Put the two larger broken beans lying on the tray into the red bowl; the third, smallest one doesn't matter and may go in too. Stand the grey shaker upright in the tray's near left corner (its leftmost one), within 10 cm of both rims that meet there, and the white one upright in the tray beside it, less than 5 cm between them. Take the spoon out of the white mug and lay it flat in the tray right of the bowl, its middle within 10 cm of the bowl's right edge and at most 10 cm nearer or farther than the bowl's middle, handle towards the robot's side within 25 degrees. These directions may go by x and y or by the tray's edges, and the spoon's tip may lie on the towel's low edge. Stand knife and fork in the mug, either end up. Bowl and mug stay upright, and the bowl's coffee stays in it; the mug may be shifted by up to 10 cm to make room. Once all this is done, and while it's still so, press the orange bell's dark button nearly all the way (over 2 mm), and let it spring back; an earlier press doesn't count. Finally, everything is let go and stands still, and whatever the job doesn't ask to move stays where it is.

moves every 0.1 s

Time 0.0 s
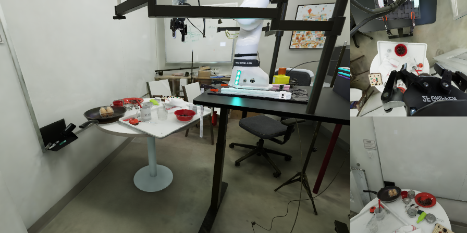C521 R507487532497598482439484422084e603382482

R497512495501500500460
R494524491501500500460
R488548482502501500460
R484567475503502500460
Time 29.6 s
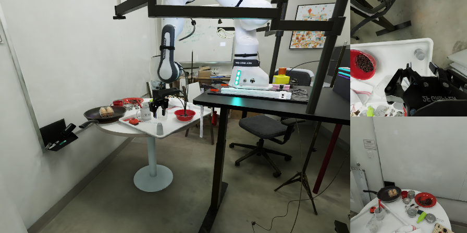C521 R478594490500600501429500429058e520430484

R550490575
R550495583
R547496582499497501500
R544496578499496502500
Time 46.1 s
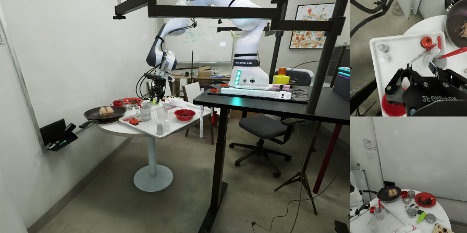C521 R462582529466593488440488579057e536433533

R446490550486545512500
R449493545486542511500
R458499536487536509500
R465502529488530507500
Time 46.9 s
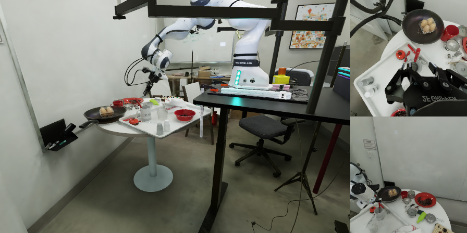C521 R444575550447584496487497599057e545445547

R492508500496509500500
R495509498496508499500
R497509497497506499500
R498509496497506499500
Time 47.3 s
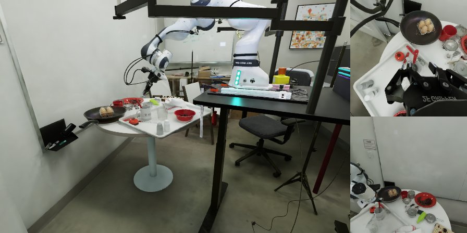C521 R442575551446584497490497599057e545446548

R498509495497505499500
R499509495497505499500
R499508496497504499500
R499506498498503499500
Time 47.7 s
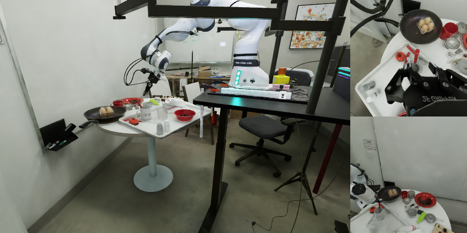C521 R443577550446584496493500600057e545448548

R498503499
R498501500
hold
hold
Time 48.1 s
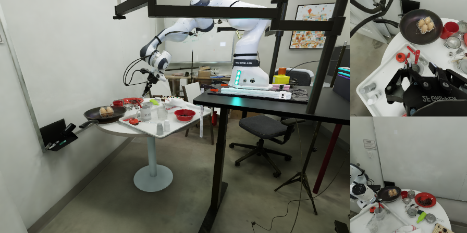C521 R441577549446584496495501600057e544448548

R502500501
R503500501
R502499501
R502499501
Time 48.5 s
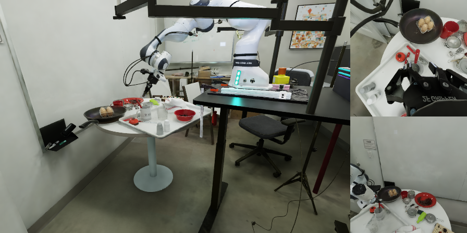C521 R442578550446584497495501600057e544448547

R501498500
R501498500
R500498499
R500498499
R500498499
R501498500
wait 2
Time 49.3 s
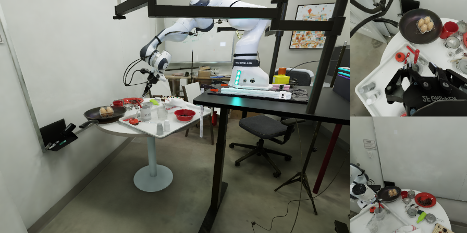C521 R442577550446584497495500600057e544448547

R502500499
R501500498
R501500498
R501500498500500500484
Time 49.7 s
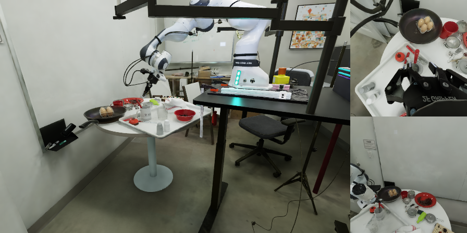C521 R442577550446584497495500600055e544448547

R501499498500500500484
R500499499500500500486
hold
hold
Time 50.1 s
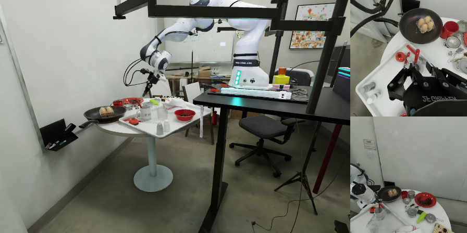C521 R442577550447585497494500600040e543448547

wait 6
R492510498
R484520496
R478531496
R472539497
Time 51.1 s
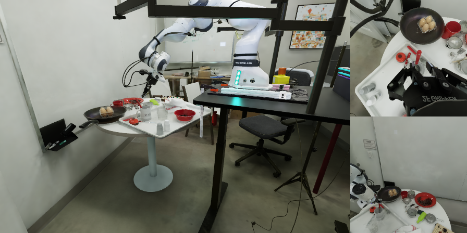C521 R440580548447585497494500600040e541449545

R474539500
R478535503
R483528505
R487523506
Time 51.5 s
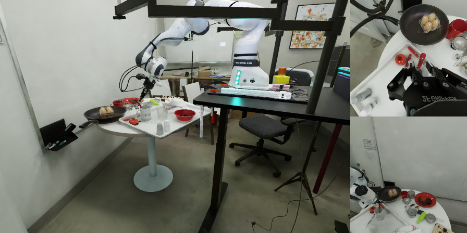C521 R435586547447585497494500600040e535455541

R491517506
R494514505
R495513504
R496512502
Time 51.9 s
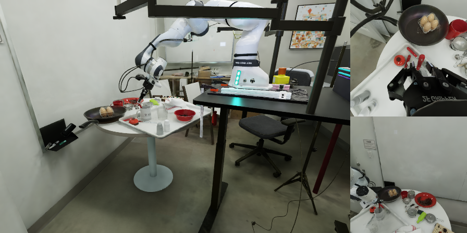C521 R434587548447585497494499600040e534456540

R497513502
R497513501
R498512501
R498509502
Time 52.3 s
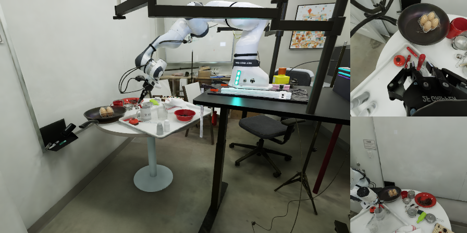C521 R433590548447585497495501600040e534458540

R498504501
R498500501
R499498501
R500497500
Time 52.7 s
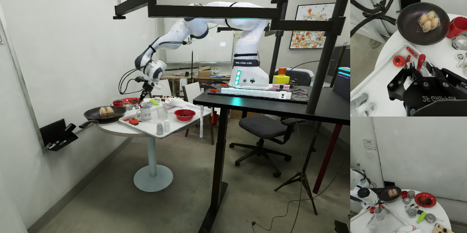C521 R432591548446584497495500600040e534460540

R501498500
R502498499
R502498499
R502498499
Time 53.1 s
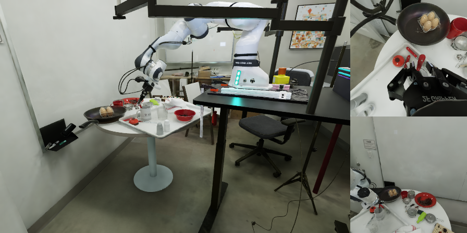C521 R433591548446584497495500600040e534460540

R502498499
R502498499
R502498499
R502498499
R502498499
R502498499
R502498499
R501498499
R501498500
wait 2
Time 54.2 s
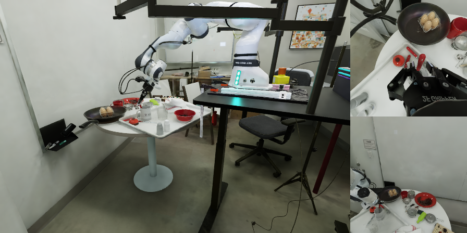C521 R433590548447584497494500600040e534459540

hold
hold
hold
hold
R500500500500500500460
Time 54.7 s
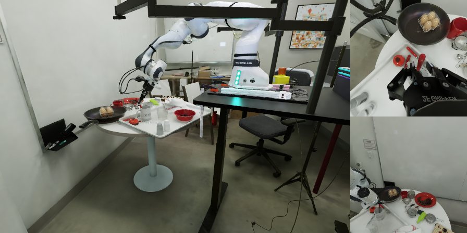C521 R433590548447584497494500600039e534459540

R499500500500500500460
R499500500500500500462
R499500500500500500472
R499500500500500500481
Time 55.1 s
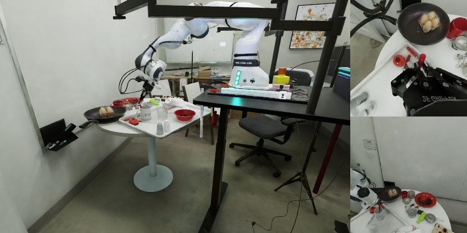C521 R433590548447584497494500600015e534459540

R499500500500500500485
R499500500500500500485
R499500500500500500485
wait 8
R495486500
R491472500
R489451500
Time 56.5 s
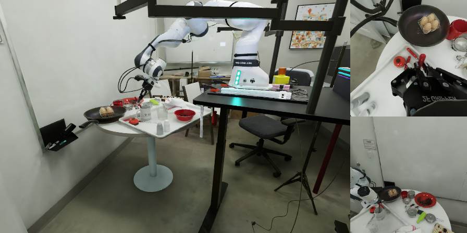C521 R431587548446584496494500600015e533455538

R490435500
R496429499
R502429498
R514443498501494497490
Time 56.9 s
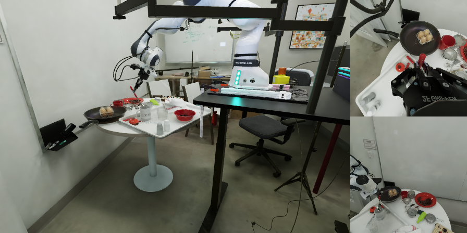C521 R425567549444583497492499600015e532439531

R524459499502486496490
R547479503504474495490
R566494508507463495490
R582503512509454496490
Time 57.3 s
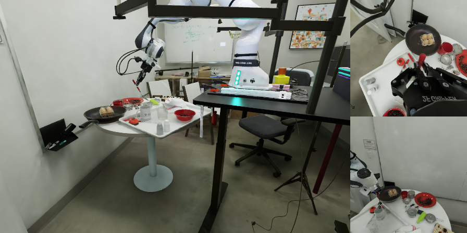C521 R434558551448585488468494594015e537425528

R590505513510450496490
R591505513510448497490
R589503510510447497490
R585504507511446497490
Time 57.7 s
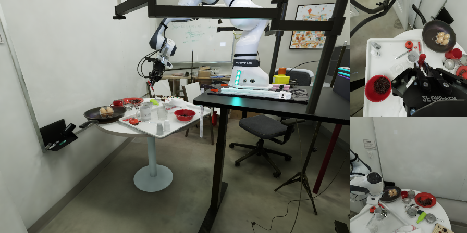C521 R459559557460588472426487566015e548418535

R583506506511446498490
R581510506512445498490
R580513507511445498490
R579517509511445498490
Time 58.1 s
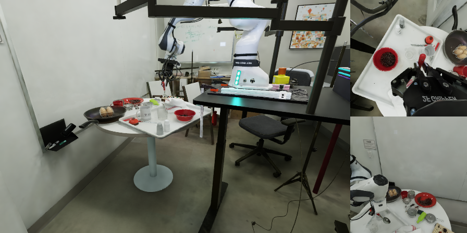C521 R483562561479592466403485518015e554414536

R578520511511445499490
R577522512511445499490
R576523512511445499490
R575522512511445499490
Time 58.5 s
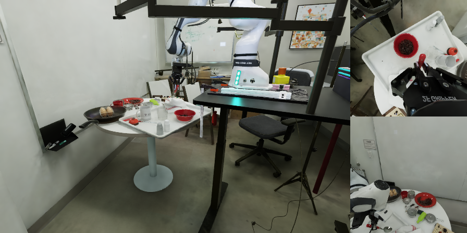C521 R506569565499595469407488465015e557413537

R573522513511445499490
R571522514511445500490
R570522514511445501490
R558521511510450501490
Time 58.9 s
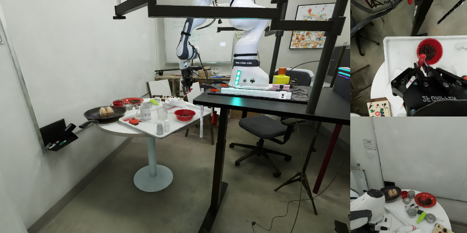C521 R530575571514597482437495423015e558413538

R546521507509454501490
R526532502506467502490
R512546499503478502490
R503555497501487503490
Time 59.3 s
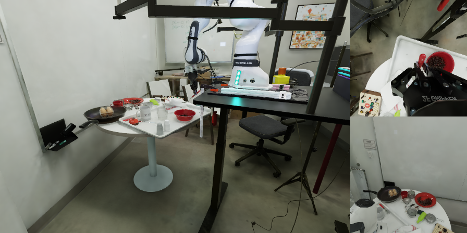C521 R541581573519598492460500408015e556416539

R500560497501490502490
R501558497501492502490
R502554497501493502490
R504556496501494503490
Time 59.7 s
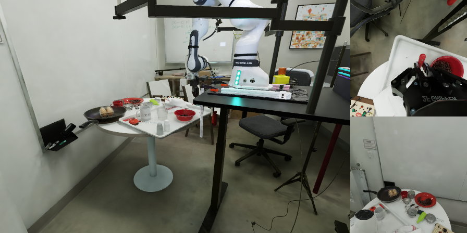C521 R545594571519598493462500407015e552426544

R506559496501494503490
R504561496500494503490
R501563495500494503490
R495556496500494503490
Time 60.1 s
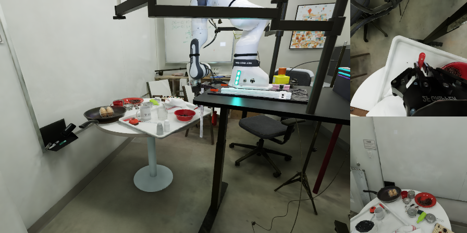C521 R549606571520598493462501407015e549437548

R492549496500494504490
R490539496500494504490
R490531496500495504490
R490524495500495504490
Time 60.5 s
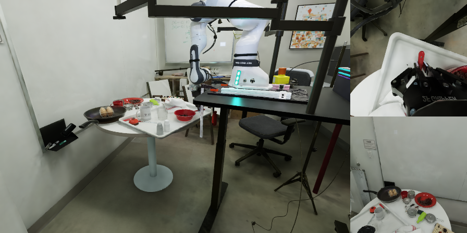C521 R550614571520598493463501407015e548445549

R490519495500495504490
R490516494500495503490
R491515493500495503490
R491515493499495503490
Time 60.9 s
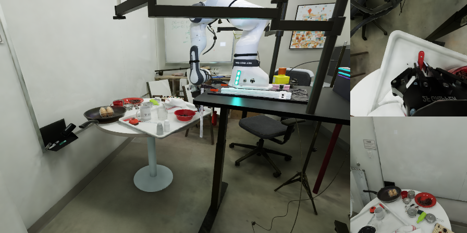C521 R549615572519598494465501406015e547446550

R493514492499496503490
R494511494499498502490
R495507495
R496502497
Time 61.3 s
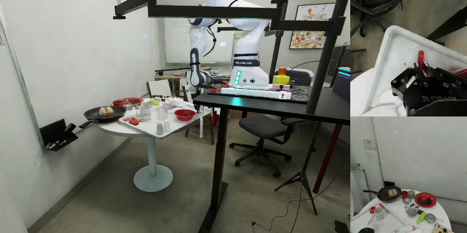C521 R548619570518598494468500405015e547450550

R498499499
R499497501
R501496501
R501496501
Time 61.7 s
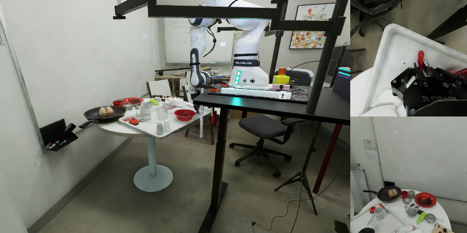C521 R547619570517598494468500405015e547450550

R501496500
R500496500
R500496499
R500496499
R500496499
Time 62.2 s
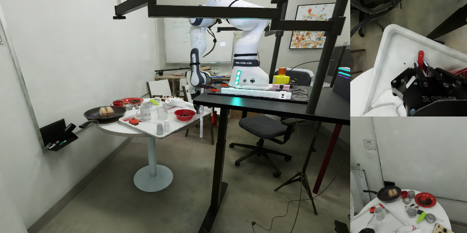C521 R547619570517598494467500406015e548450551

R501497499
R501497499
R502498498
R502498498
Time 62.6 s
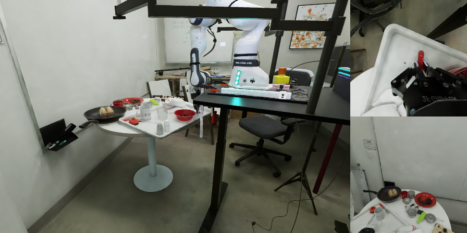C521 R547618570517598494467500406015e548449551

R502499498
R501499499
hold
hold
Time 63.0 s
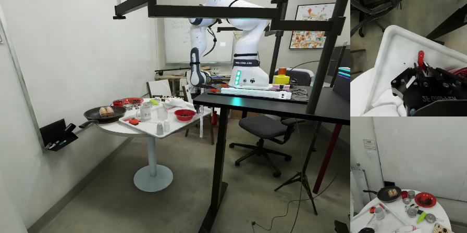C521 R547618570517598494467500406015e548449551

hold
hold
hold
R500501500500500500514
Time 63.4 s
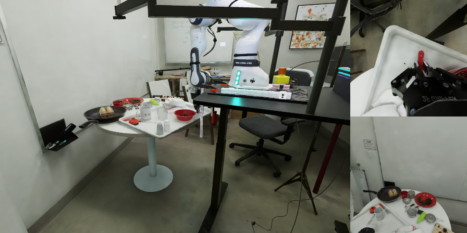C521 R547618570517598494467500406015e548449550

R500501500500500500513
R500501500500500500513
R500501500500500500506
hold
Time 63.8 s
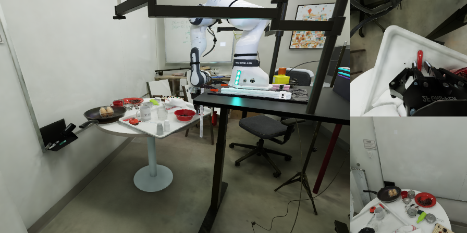C521 R547618570517598494467500406028e548448550

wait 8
R500487500
R500474501
R502469505501505501500
R503466508502511502500
R506472513504525504500
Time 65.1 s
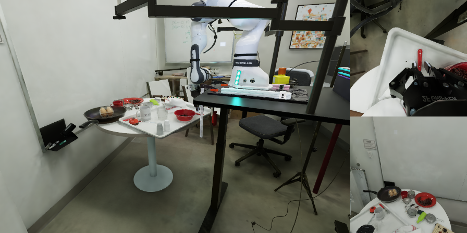C521 R547612572516599495462501408028e549444550

R509479516505536506500
R510487520506544507500
R509492523507548509500
R507496522507547509500
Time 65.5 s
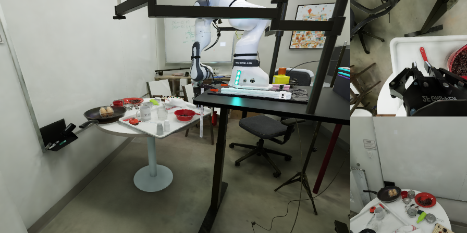C521 R550608578509599495428503431028e556440553

R506498521507544509500
R504501516506536507500
R503504512505529505500
R502509508504519504500
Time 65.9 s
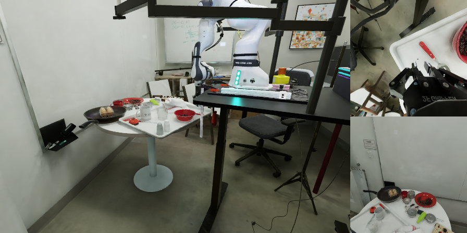C521 R551608583502600498409501459028e562440557

R501515507503512503500
R500517505503507502500
R500517506502505501500
R500514506502503501500
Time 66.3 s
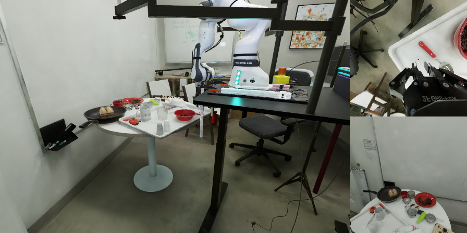C521 R552610583501600498407501464028e563442557

R499511506502503501500
R500509506502503501500
R500508506502503501500
R500507506502503501500
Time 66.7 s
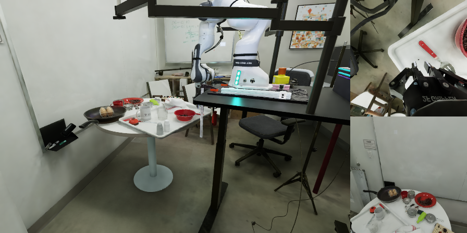C521 R551611583501600498406501466028e563444558

R500507505502502501500
R500505503
R500503501
hold
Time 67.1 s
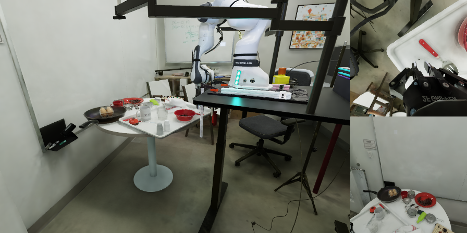C521 R551613584501600500405501468028e562446558

hold
hold
hold
hold
hold
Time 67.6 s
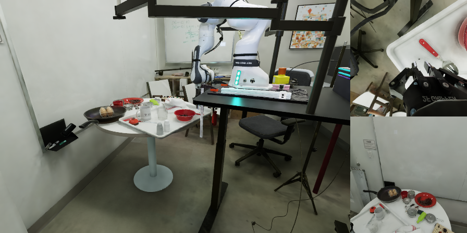C521 R551613584500600500405500467028e563446558

hold
hold
hold
hold
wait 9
